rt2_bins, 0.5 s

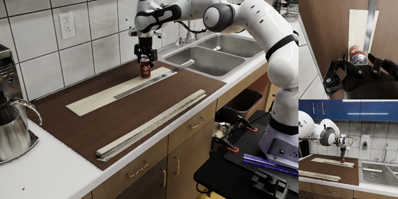R 776 -141 265, 0 0 -100, -100 5 0, 86. Camera -171 959 881, 56 -67 -50, -77 -64 0

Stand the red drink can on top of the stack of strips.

0 128 128 128 128 128 128 118
